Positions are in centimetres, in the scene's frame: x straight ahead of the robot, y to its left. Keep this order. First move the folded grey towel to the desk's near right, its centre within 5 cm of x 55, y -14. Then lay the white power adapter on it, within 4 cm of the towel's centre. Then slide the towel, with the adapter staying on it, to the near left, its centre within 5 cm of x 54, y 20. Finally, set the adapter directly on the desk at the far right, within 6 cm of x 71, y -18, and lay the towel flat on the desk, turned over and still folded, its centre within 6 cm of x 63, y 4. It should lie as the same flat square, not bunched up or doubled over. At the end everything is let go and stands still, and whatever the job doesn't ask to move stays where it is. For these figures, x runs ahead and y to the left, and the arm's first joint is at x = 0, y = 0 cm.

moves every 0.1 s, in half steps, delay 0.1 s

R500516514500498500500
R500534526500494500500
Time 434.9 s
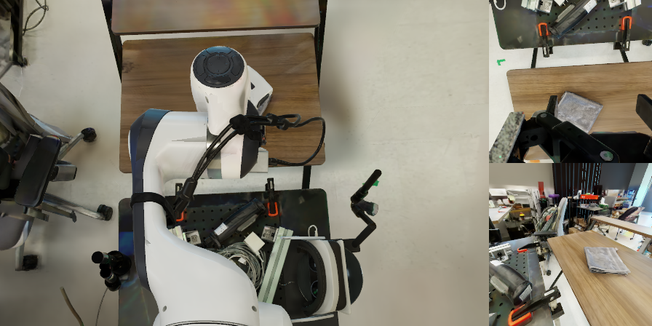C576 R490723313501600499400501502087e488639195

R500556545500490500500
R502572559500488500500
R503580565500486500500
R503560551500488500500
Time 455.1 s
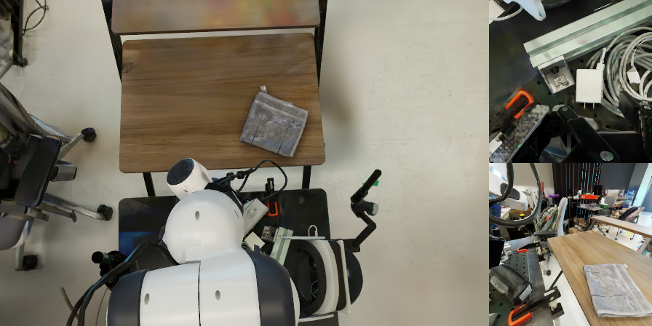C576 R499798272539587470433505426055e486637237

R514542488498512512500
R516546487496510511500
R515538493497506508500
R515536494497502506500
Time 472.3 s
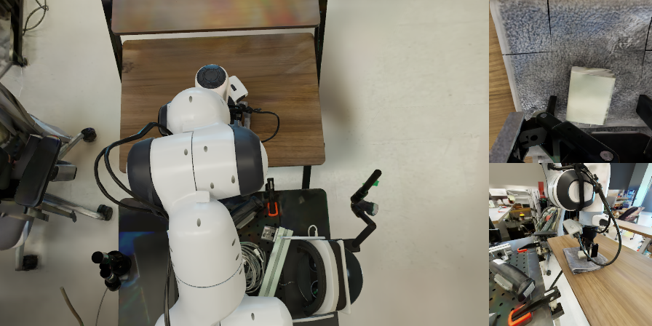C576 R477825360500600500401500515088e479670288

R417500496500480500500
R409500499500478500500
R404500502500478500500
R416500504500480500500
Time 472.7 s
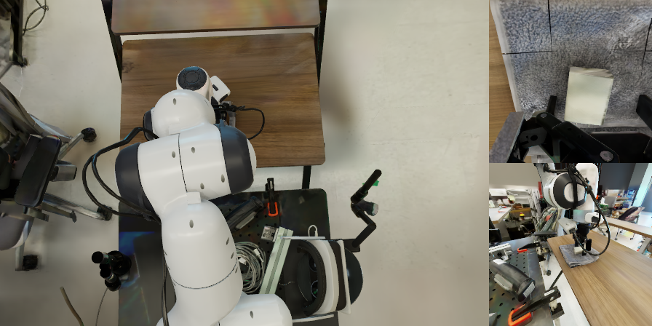C576 R465825359500600500400500504088e475670288

R410500507498480500500
R407502508498478500500
R421502513498482500500
R414504514498482500500
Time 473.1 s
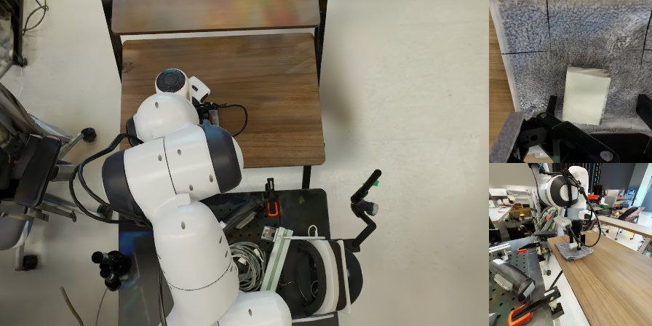C576 R453825357500600500400500494087e470670287

R414504514498480500500
R422504515500482500500
R428504516500484500500
R436504516498486500500
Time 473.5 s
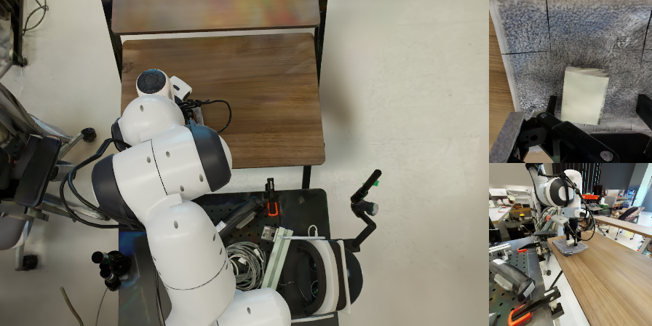C576 R442825357500600500401500485087e466671286

R455504515498490500500
R471488515498494500500
R483472515
R489458514
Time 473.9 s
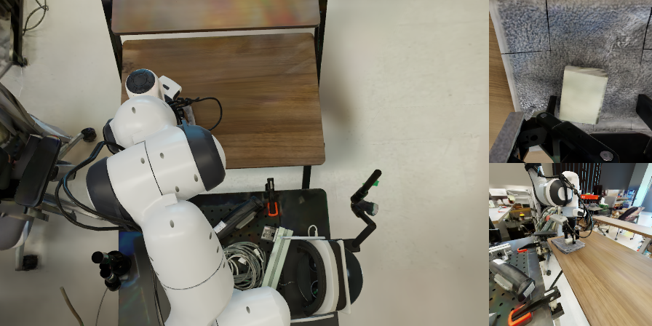C576 R436825357500600500402500480087e464672286

R489446514
R492450513
R492456511
R494468509
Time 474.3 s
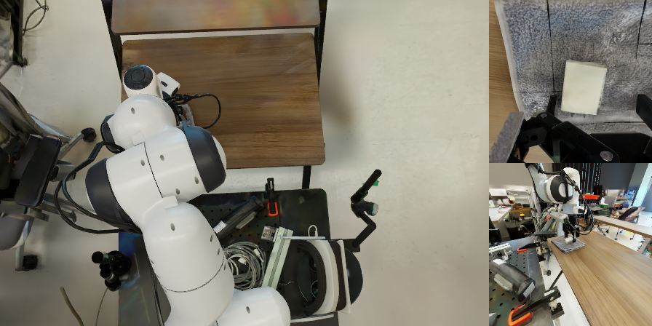C576 R436821358500600500402500480087e464671285

R497474508
R497478506
R497478506
R497480506
